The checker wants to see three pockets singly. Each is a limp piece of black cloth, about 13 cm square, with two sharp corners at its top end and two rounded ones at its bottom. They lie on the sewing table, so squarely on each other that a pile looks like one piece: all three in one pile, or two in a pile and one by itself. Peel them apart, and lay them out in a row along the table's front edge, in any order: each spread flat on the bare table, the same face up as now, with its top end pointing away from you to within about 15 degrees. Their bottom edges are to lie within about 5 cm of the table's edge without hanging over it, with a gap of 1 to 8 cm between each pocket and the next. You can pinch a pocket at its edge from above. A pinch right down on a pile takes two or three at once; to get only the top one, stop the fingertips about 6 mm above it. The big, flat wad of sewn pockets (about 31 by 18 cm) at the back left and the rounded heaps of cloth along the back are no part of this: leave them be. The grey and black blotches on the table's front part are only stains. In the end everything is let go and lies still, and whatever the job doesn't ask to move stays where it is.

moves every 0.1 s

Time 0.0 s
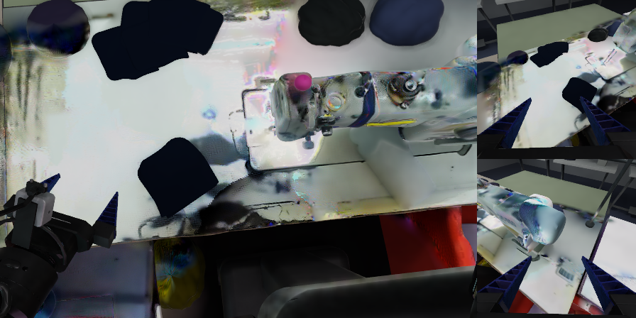C582 R674656293453556568580496559104e675580197 L445662262524560577595501470103e460609152

L503503502500501499500e498502502
L512510508499504498500e493508508
L524519515497508497500e487515518
L535526521496513496500e482520527
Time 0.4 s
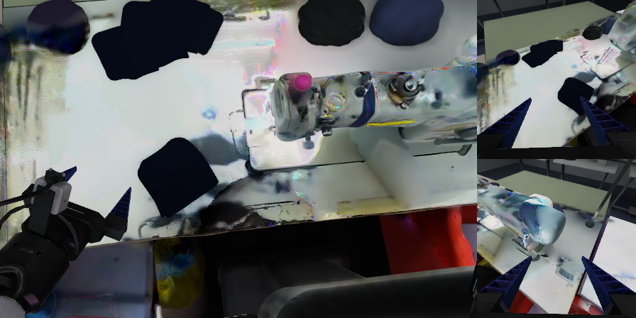C582 R674656293453556568580496559104e675580197 L450667265529561574594498465103e458611155

L543531525495516496500e478523536
L547534525493519498500e477523544
L547535522491521502500e477520550
L542534519491522505500e478515554
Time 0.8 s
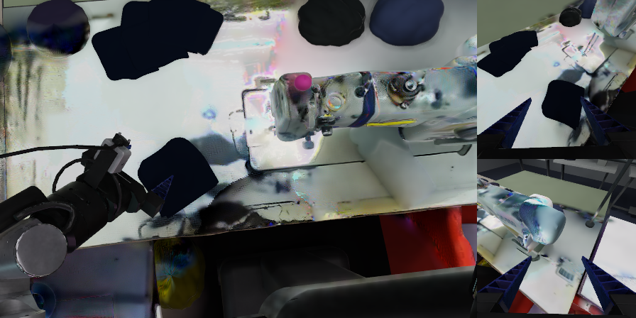C582 R674656293453556568580496559104e675580197 L471683275549569553578491439103e447621175

L534533516491522508500e480509556
L521531512490520513500e483503556
L508526510491518516500e486497553
L496521510493516517500e489493548
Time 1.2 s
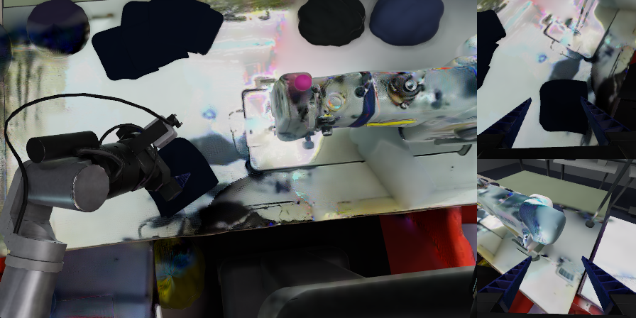C582 R674656293453556568580496559104e675580197 L478694279548582531562493422103e440622195

L486516509494513517500e492490541
L481511509495509515500e494489533
L482506508496506512500e496491524
L488503504498504507500e498494514
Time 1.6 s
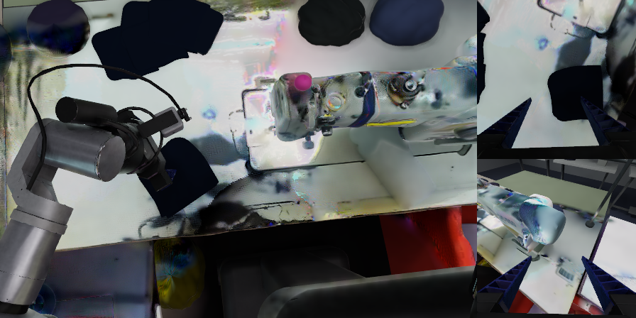C582 R674656293453556568580496559104e675580197 L471700283531593517550499414103e438618209

L495501502500502503500e499497505
hold
hold
hold
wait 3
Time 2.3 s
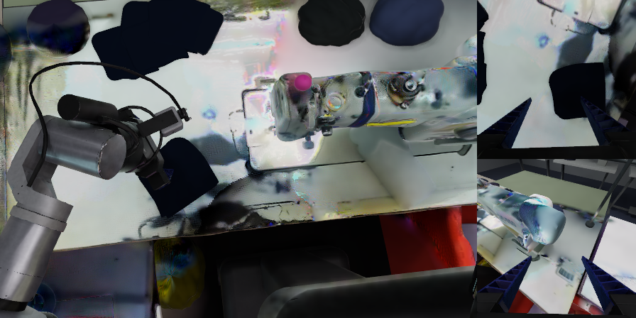C582 R674656293453556568580496559104e675580197 L470700283530594517549500413103e437618210

L500501500500499500460
L500502500500499500460
L501503499500500500460
L501504499499500500477
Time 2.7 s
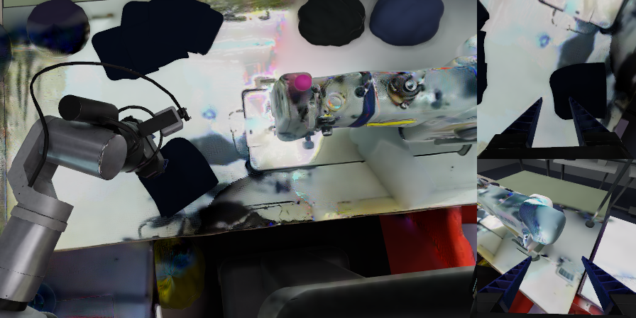C582 R674656293453556568580496559104e675580197 L470701283529594517550500413053e437618210

L501505499499500499490
L500504500
L501504500
L501504499
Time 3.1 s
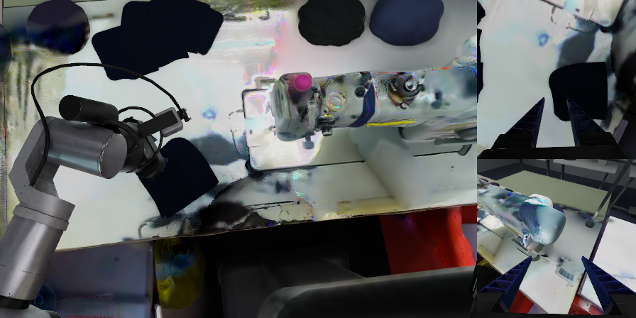C582 R674656293453556568580496559104e675580197 L470702283530594517550500413048e438619211

L501504500500499500500
L500504500
L501505499
L500505499
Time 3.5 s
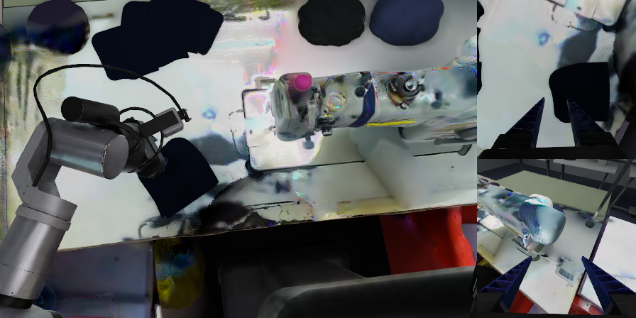C582 R674656293453556568580496559104e675580197 L470703283530594517550500414048e438619211

L501505499
L500504499e499497501
L500504499e498497501
L499504500
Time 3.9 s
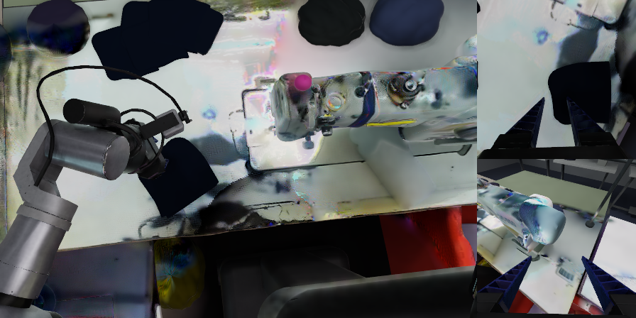C582 R674656293453556568580496559104e675580197 L470705283530594517550500413048e438619211

L500504500
L501504500500499500500
L501504500
L501504499
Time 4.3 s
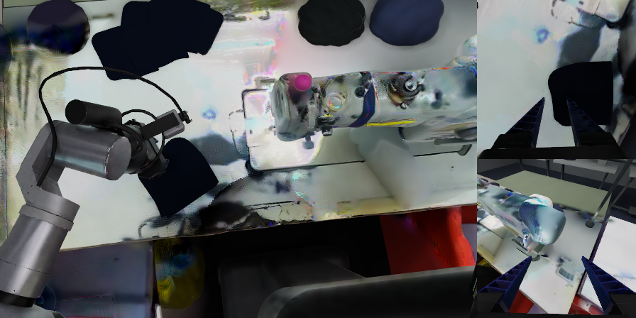C582 R674656293453556568580496559104e675580197 L470706283529594517551500414048e438620211

L500504499
L500504499
L500505499
L501505499
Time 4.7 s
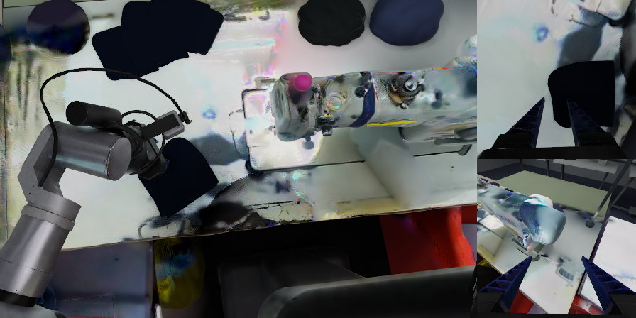C582 R674656293453556568580496559104e675580197 L470707283529594517551500414048e439620211

L501505499500499500500
L500504499
L500505499e499497501
L500500500
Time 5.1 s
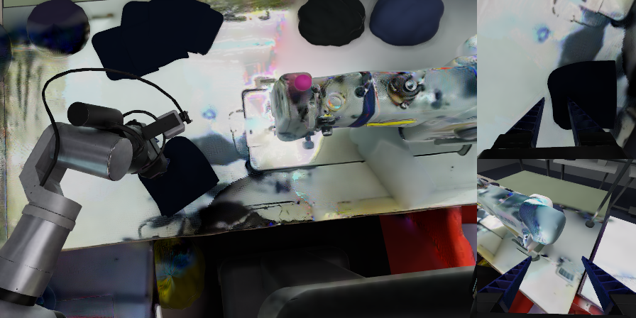C582 R674656293453556568580496559104e675580197 L470708284529594518551501414048e439620211

L500500500
hold
hold
hold
L500497499
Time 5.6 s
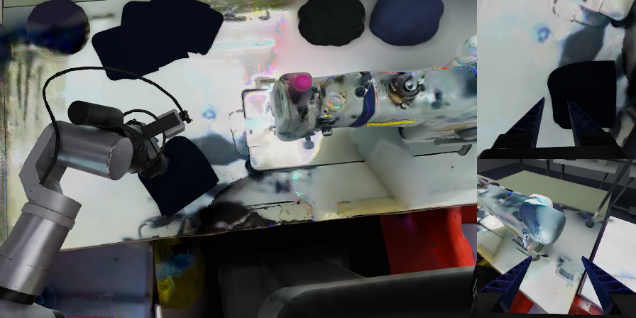C582 R674656293453556568580496559104e675580197 L470708284529594518551500414048e438619212

L500494499
L500494500
L500498500
hold
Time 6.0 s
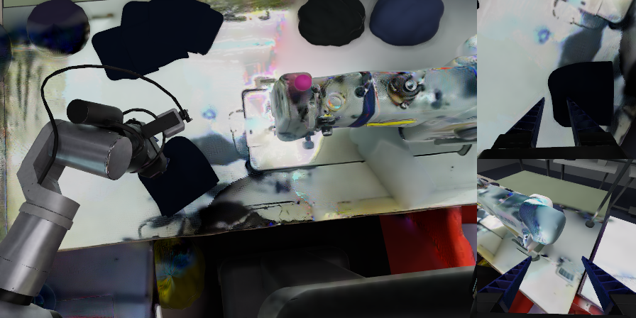C582 R674656293453556568580496559104e675580197 L470706284529594518551500414048e438619212

hold
L500500500501500500460
L500500500501500500460
L500500500500500500468
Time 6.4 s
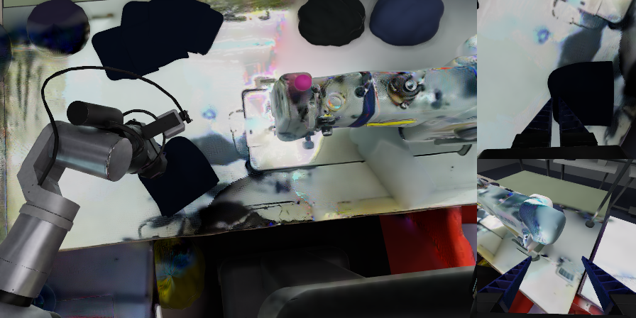C582 R674656293453556568580496559104e675580197 L470706283529594518551500414013e438619211

L499499501500500500487
L500499500500500500493
L500500500500500500493
L500500500500500500493
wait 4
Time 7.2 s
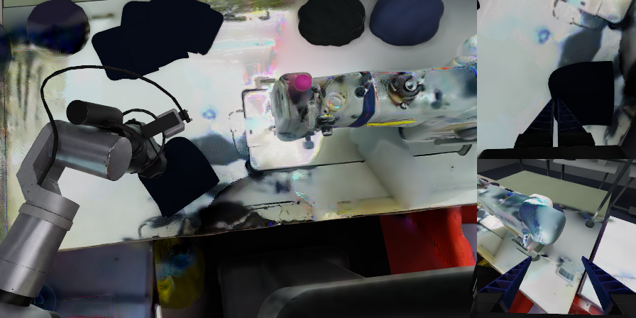C582 R674656293453556568580496559104e675580197 L470706283529594518552500414009e438618212

L500489500
L500478500
L500484501
L501496500
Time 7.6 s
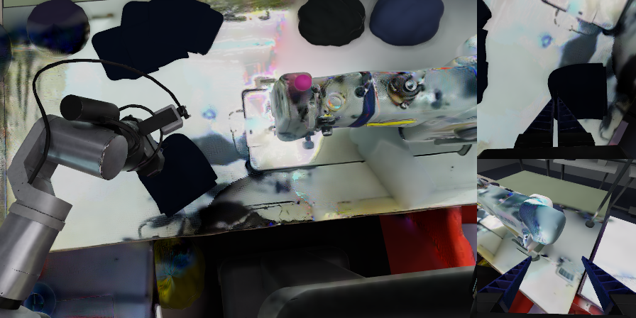C582 R674656293453556568580496559104e675580197 L470701284529594518552501414009e436615211

hold
hold
hold
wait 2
L495500497500495500493
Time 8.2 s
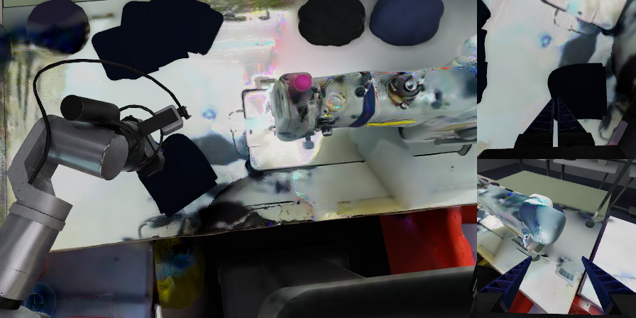C582 R674656293453556568580496559104e675580197 L470701283529594518553500415009e436615211

L489501494500489499493
L486501493500488500493
L492500496500493500493
L492499497501493500493
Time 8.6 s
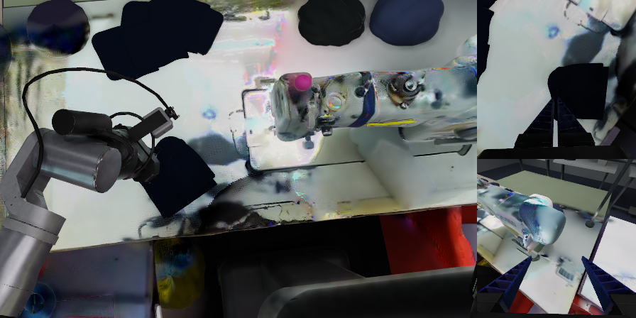C582 R674656293453556568580496559104e675580197 L466701281527594521563500422009e435614207

L488499495501489500493
L486500492500488501493
L487500493500488501493
L488500493500488500493
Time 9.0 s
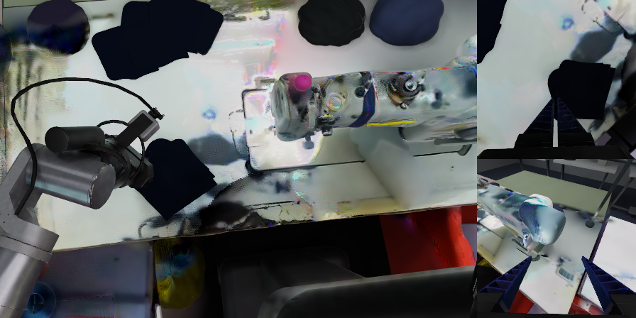C582 R674656293453556568580496559104e675580197 L461701279523594526576500435009e435612202

L488500492500488500493
L487499492500488500493
L488499492500488500493
L488500492501488501493
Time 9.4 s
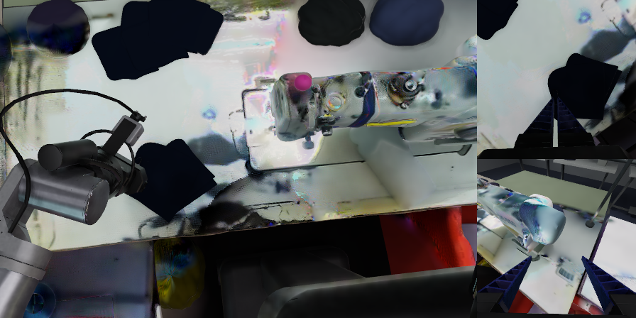C582 R674656293453556568580496559104e675580197 L456701275517594530588500452009e434609196

L489500492501488501493
L489499491500487500493
L490499492500488500493
L490500491500488500493
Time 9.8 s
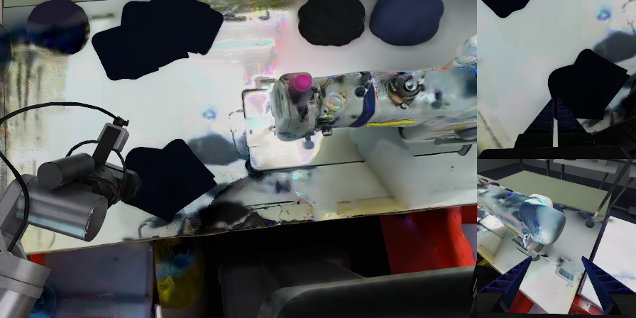C582 R674656293453556568580496559104e675580197 L451701271510594533595500470009e435608191

L490500491501487500493
L491500492501488500493
L492500491500488500493
L491499490500487500493
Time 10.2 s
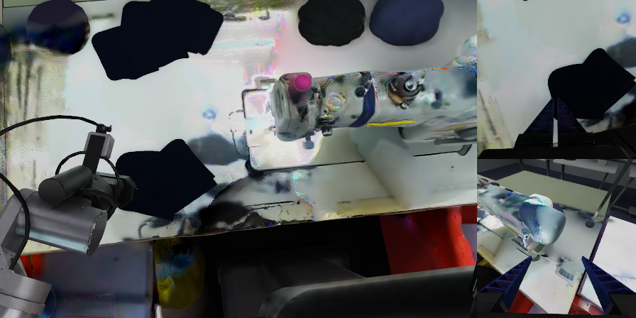C582 R674656293453556568580496559104e675580197 L447701267504594534599500489009e436609186

L492499491500489500493
L492500491500488500493
L491500490500486500493
L493500491500489500493
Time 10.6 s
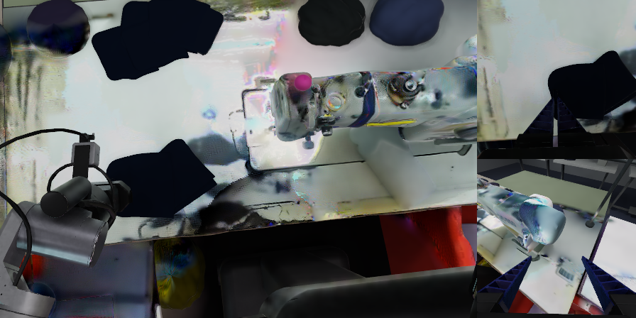C582 R674656293453556568580496559104e675580197 L444701263497594534600500507009e439610181

L493499491500488500493
L492500489500485500493
L494500492501489500493
L494500492501489500493
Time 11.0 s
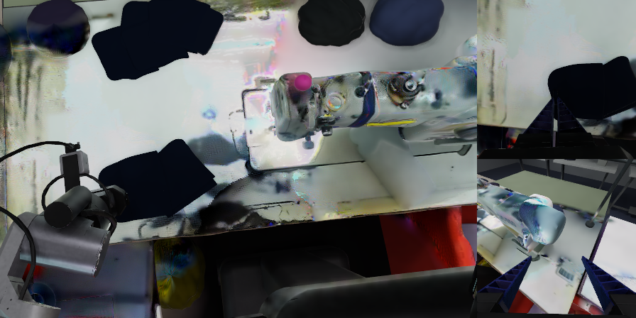C582 R674656293453556568580496559104e675580197 L442701259492594534597500523009e441612177

L492499489500485500493
L495499492500489500493
L495499493500489501493
L493500489500484500493
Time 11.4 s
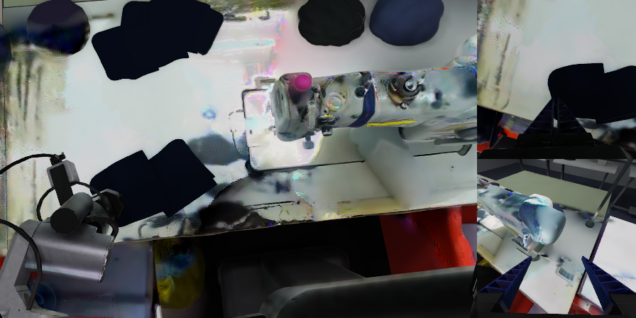C582 R674656293453556568580496559104e675580197 L439701255484594531589500545009e444615173

L496500492500489500493
L495500492500489500493
L494499490500484500493
L494499488500481500493
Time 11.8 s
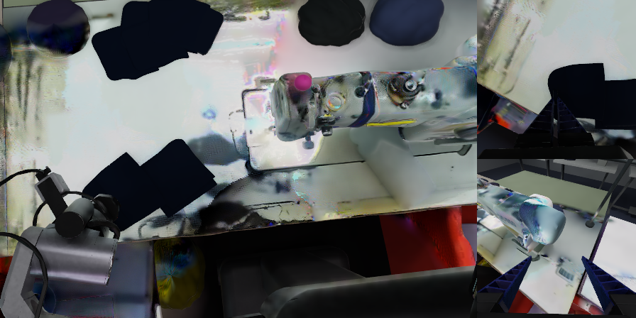C582 R674656293453556568580496559104e675580197 L436701250478594526577500563009e448618171

L495500489501481500493
L495500490501482500493
L496499491500483500493
L497499496500490501493
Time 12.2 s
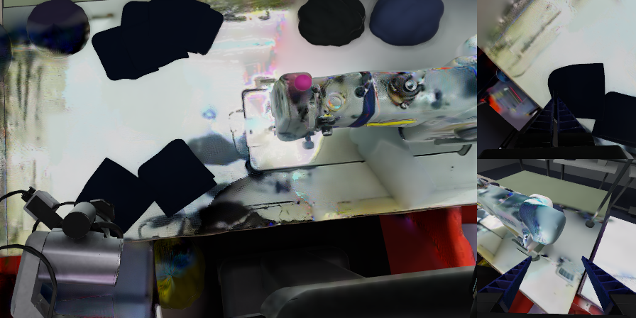C582 R674656293453556568580496559104e675580197 L434701245472594520559501581009e452622169

L498501497501490501493
L498503494501486500493
L499503496500490499493
L498503497500490500493
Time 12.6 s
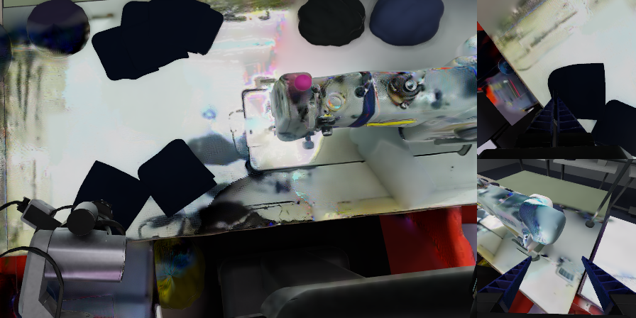C582 R674656293453556568580496559104e675580197 L434702243469594515545500589009e454626170

L497503496500488500493
L499504495500489500493
L498502497500493500493
L499502498500493500493
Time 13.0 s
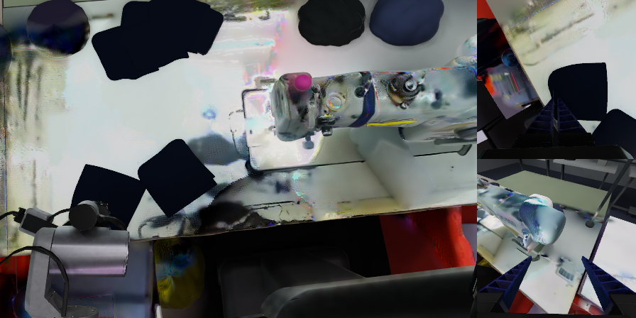C582 R674656293453556568580496559104e675580197 L433703241467594511532501595009e456629171

L499503497500491500493
L499503497500491500493
L499503498500492500493
L499502499501495500493
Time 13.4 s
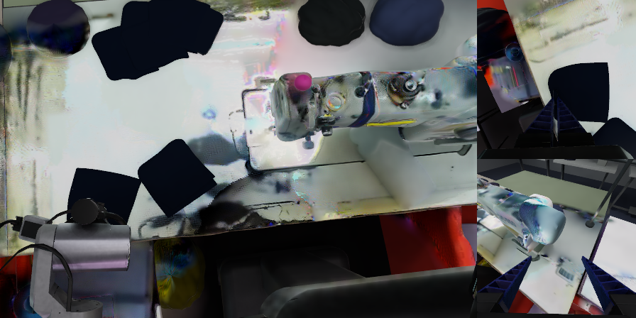C582 R674656293453556568580496559104e675580197 L433704240466594507520500598009e458632172

L499502499501495500493
L498502498500493500493
L499502498500493500493
L498502499500493500493
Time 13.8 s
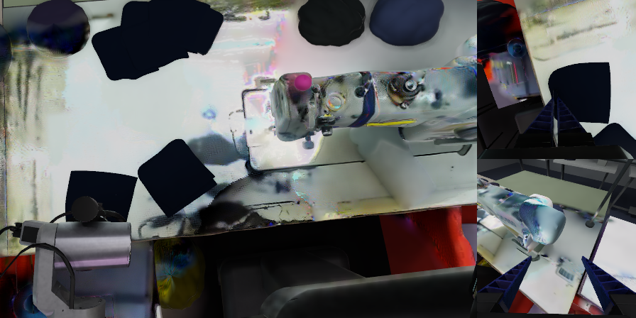C582 R674656293453556568580496559104e675580197 L433705239466594504511500599009e459633173

L498502498500493500493e496499504
L498501500500495501493e494497502
L499502499500496500493
L499503498500493500493
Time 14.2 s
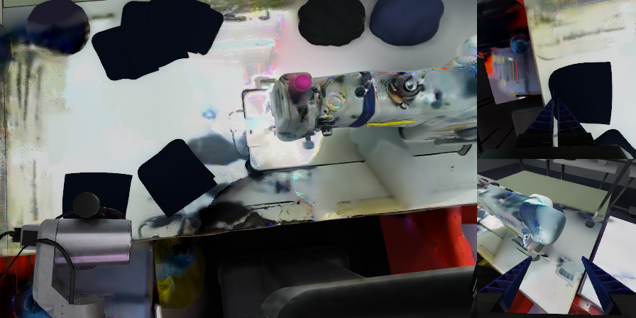C582 R674656293453556568580496559104e675580197 L432706239465594501504500600009e458633174

L499503498500492500493
L499502499500493500493
L499502499500492500493e496499504
L499501500500495500493e495497502
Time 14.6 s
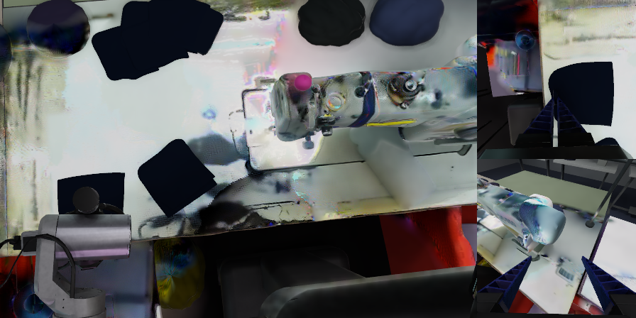C582 R674656293453556568580496559104e675580197 L432707238466594497491500600009e458634176

hold
hold
hold
L499500500500501500539
L499500500500501500539
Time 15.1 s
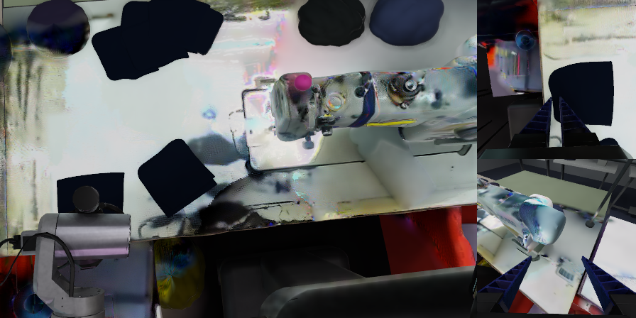C582 R674656293453556568580496559104e675580197 L432707238466594497491500600028e457634176

L499499500500500500529
L500498500500500500509
L500474500e486484498
L500451500e476474499
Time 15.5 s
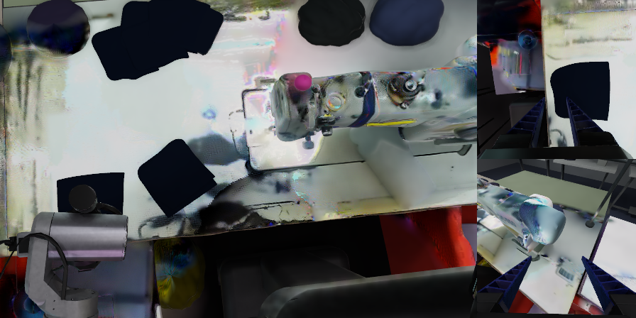C582 R674656293453556568580496559104e675580197 L432700237467594496490501600046e454631176

L497442502
L498443502
L498466502e486483502
L498489503e492489500
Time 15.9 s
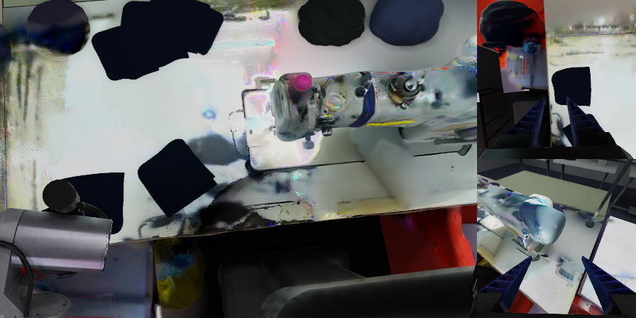C582 R674656293453556568580496559104e675580197 L432683238466594497491500600046e447623177

hold
hold
hold
L504502503500501499500e500501502
L513508512500505496500e499505509
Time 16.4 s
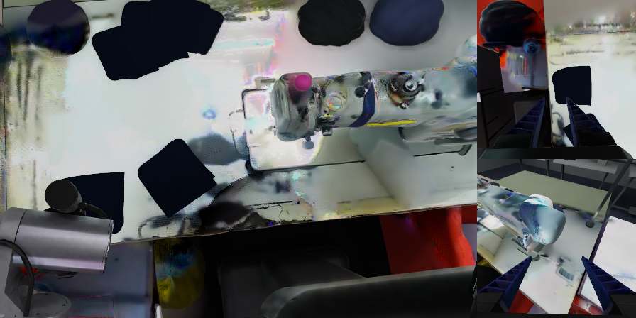C582 R674656293453556568580496559104e675580197 L432683238466594496491501600046e447623177

L525515525500510493500e498509518
L537520534500515490500e497512527
L547523540500520488500e497514534
L554522543499523487500e497513541
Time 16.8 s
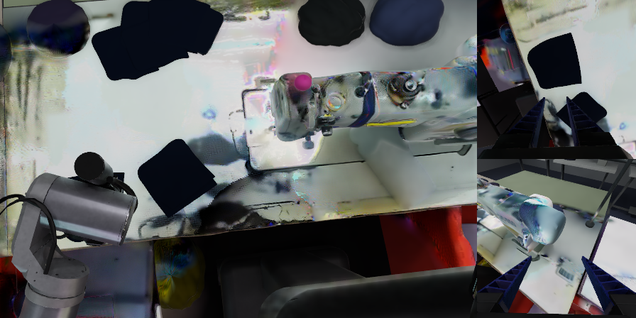C582 R674656293453556568580496559104e675580197 L447691251479598502513500599046e446627187

L559520543499525488500e498511547
L558517541499527490500e499507550
L556514536498527492500e501503552
L550511531498526494500e503499551
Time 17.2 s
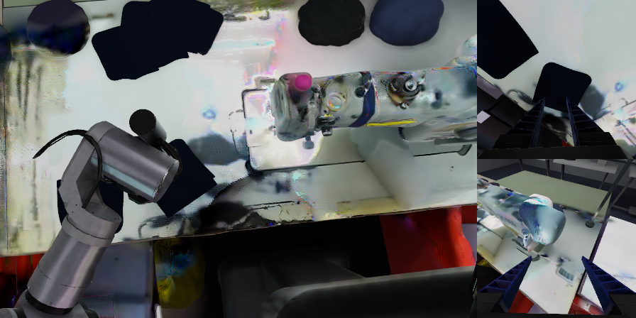C582 R674656293453556568580496559104e675580197 L474699269498600504554497584046e445630210

L542509525498525496500e504495548
L532507521498523499500e504492544
L524505517498519501500e505491539
L516503514498515501500e505491531
